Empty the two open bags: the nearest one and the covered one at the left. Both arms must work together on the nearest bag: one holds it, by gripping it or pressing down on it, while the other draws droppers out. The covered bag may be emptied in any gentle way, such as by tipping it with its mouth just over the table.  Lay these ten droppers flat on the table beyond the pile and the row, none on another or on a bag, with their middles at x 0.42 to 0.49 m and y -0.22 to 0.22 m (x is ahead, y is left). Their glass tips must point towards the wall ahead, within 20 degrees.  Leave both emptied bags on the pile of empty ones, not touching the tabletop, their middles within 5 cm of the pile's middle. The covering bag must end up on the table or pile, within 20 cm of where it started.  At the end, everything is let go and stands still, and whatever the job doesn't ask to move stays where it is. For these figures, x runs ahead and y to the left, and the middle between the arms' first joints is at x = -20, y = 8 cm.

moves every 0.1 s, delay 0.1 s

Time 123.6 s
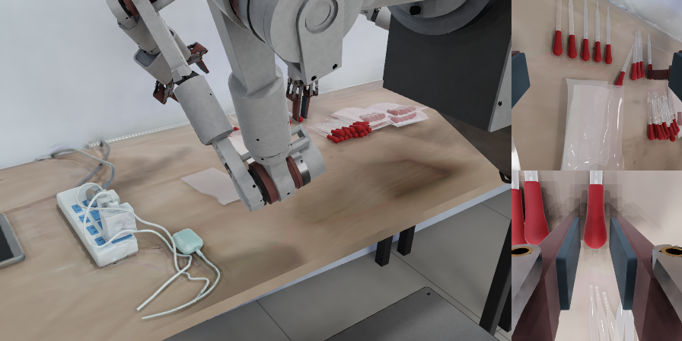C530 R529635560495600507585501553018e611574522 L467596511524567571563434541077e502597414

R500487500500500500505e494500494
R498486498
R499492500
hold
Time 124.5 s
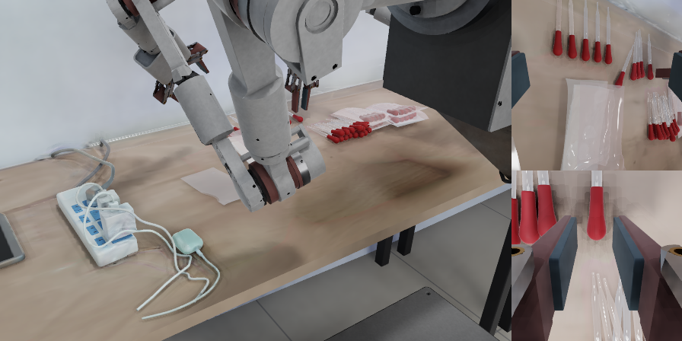C530 R528629559495600507587501550022e608572520 L467596511524567571563434541077e502597414

R470490475499516500500e472487485
R467488469500519500500e470486481
R468488467500518500500e470485479
R472489469500516500500e474486480
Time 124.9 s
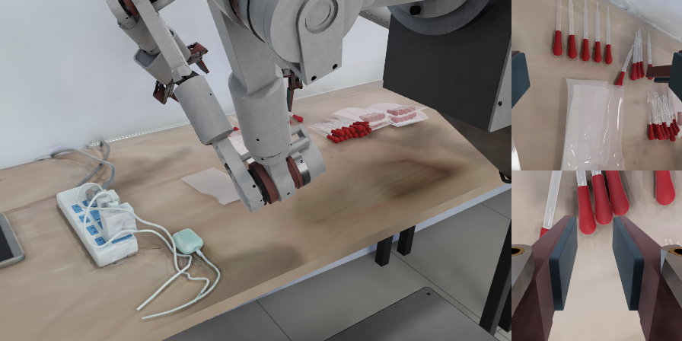C530 R516625548498600507597501525022e597567514 L467596511524567571563434541077e502597414

R478491473500513500500e480488484
R487495483501507500500e488493490
R495498494e496498496
hold
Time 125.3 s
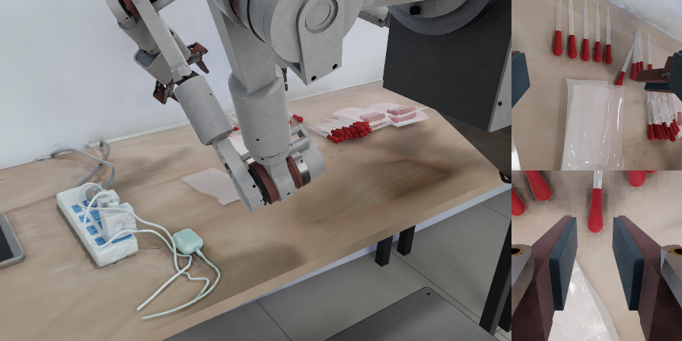C530 R508622539499600508600501509022e590563508 L467596511524567571563434541077e502597414

hold
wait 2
R500506500
R500512499500502500500
R501514499
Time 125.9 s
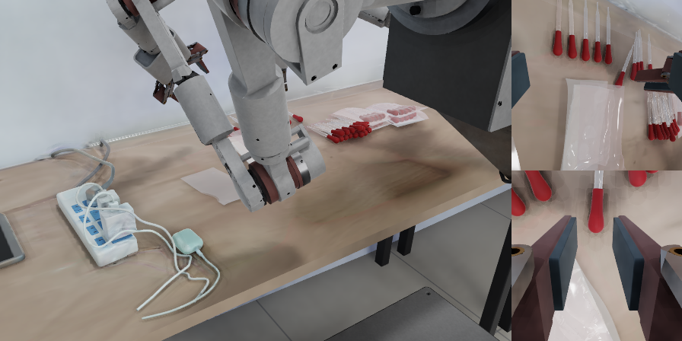C530 R508622539499600508600501509022e590563508 L467596511524567571563434541077e502597414

R502514500499502500500
R501514499
R501514499500502500500
R501514499
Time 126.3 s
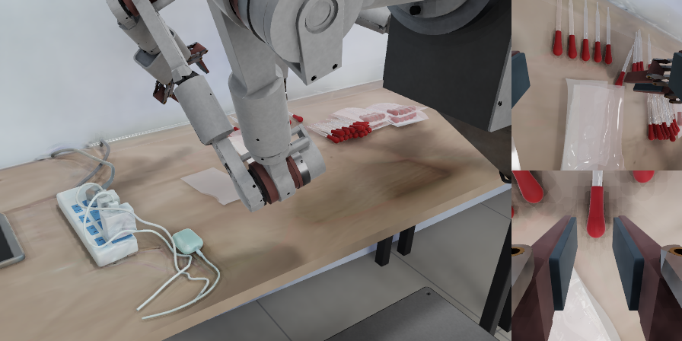C530 R508629539499600508600501505022e590565507 L467596511524567571563434541077e502597414

R501510499
R501510500
R500512500
R500511499
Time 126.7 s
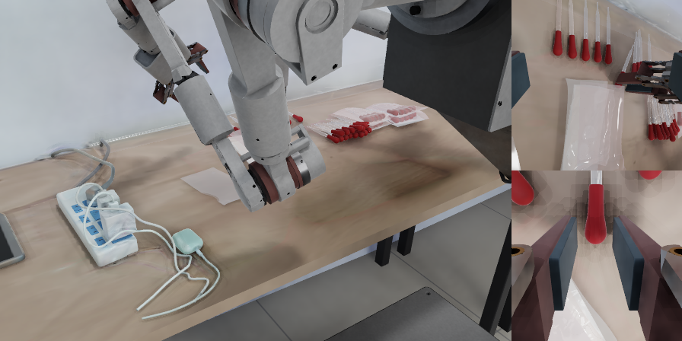C530 R508633539499600508600501504022e591567506 L467596511524567571563434541077e502597414

R501508500
R501506500
R500503500500501500485
R500501499500501500485
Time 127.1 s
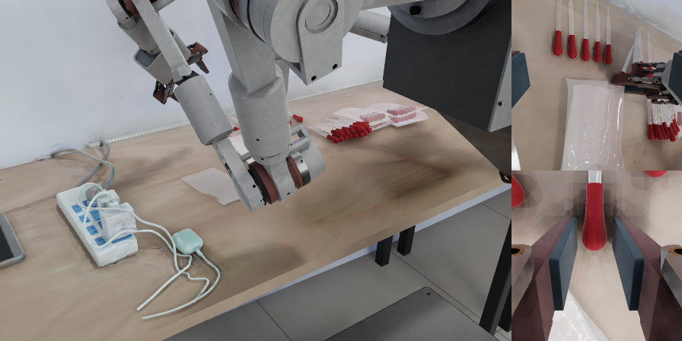C530 R509637539499600508600501504019e591568505 L467596511524567571563434541077e502597414

R500500500500500500492
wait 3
R500496500
R500492500
R499492503500493500500
